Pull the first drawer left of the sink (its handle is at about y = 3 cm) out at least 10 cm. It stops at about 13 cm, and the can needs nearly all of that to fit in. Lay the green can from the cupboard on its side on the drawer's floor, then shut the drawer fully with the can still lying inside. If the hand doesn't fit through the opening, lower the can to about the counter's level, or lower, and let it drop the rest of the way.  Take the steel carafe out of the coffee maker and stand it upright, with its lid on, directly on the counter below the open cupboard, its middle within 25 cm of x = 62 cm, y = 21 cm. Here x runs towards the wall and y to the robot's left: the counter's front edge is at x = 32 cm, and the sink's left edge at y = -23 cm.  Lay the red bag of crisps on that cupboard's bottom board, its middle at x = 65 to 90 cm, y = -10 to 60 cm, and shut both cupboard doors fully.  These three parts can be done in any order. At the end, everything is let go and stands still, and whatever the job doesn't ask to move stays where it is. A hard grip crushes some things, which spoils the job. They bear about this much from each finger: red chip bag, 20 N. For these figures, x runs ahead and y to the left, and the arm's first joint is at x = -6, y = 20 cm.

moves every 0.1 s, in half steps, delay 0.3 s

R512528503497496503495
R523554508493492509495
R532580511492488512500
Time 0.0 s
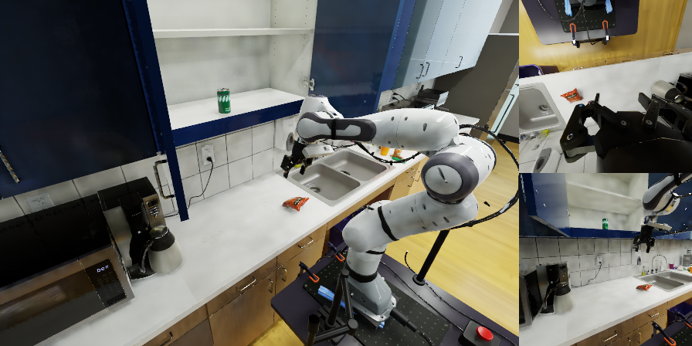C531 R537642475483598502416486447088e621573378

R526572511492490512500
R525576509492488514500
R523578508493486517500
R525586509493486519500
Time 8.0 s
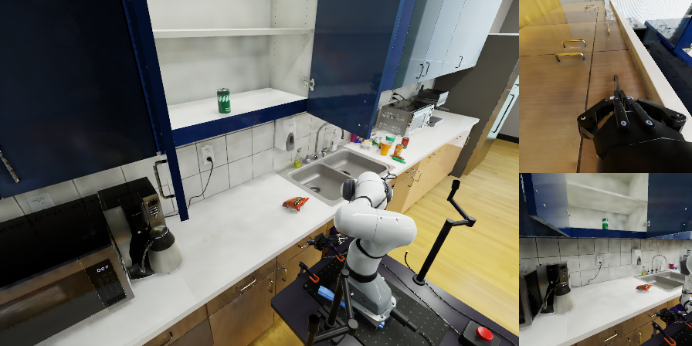C531 R573778511400501496499400503010e624664482

R496500499
R496500499
R496500499
R496500499
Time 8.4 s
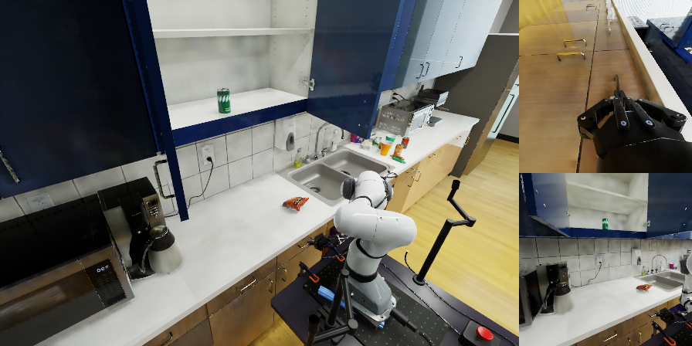C531 R573779511400502496498400503010e624663482

R496500499
R496500499
R496500499
R496500499
R496500499
R515500475
R534500451
R544498440
R560498419
R570498403
R570498403
R573498400497494503490
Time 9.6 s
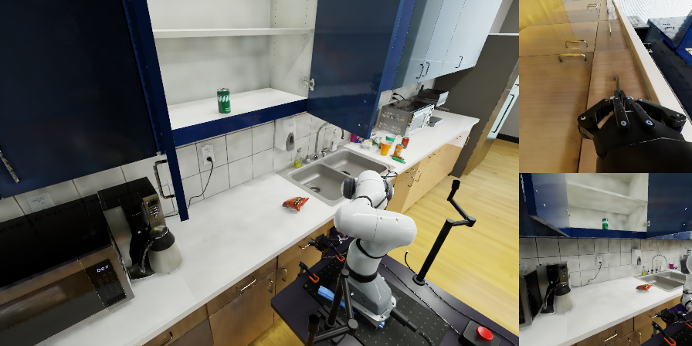C531 R575779509400503497497400502010e625662482

R573498402497494503490e552502477
R567498409497494503490e552502477
R551498427497494503490
R545498436498494501490
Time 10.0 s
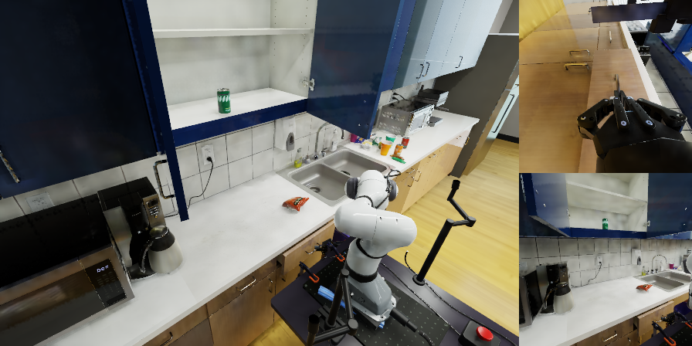C531 R583779499400503498497400502010e629661481

R538498444498494501490
R535498448498494501490
R535498449499494502490
R535498449499494502490
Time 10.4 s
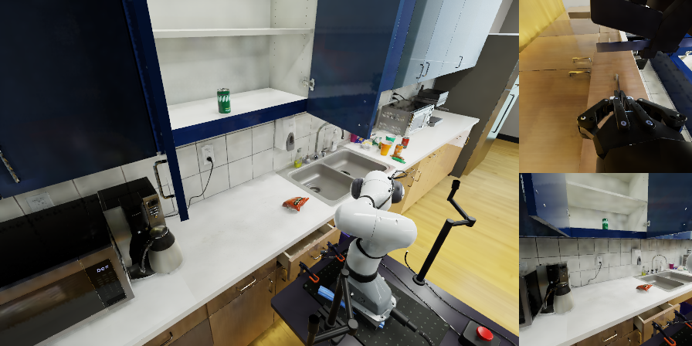C531 R589779491400503499497400502010e634660478

R534498451499494504490
R532498453499494504490e530506481
R531498455499492504490e533506480
R531498455499494504490
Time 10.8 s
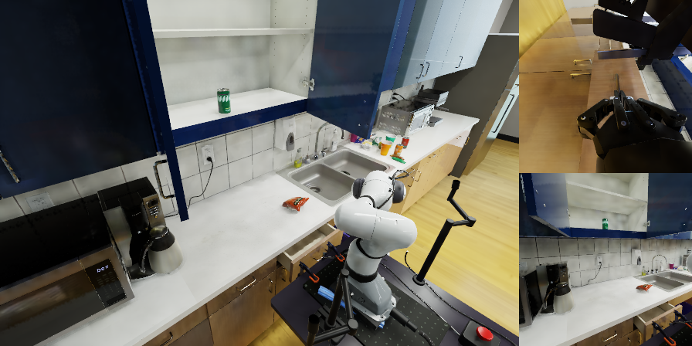C531 R591779488400503499497400502010e635660478

R525498461499494504490
R519498468499494504490
R518498472497494503490
R518498472497494503490
